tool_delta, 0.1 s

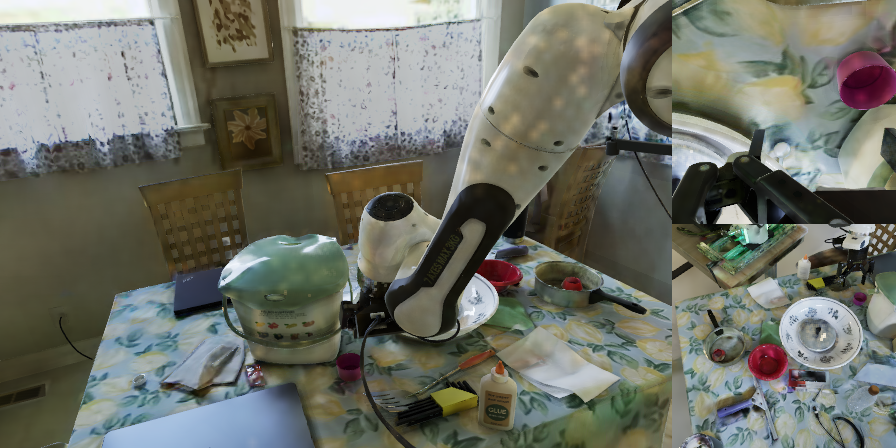R 43 520 712, -6 92 39, -99 0 -15, 84. Camera 629, -3 37 93, 100 7 0

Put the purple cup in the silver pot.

R514534496498503493499
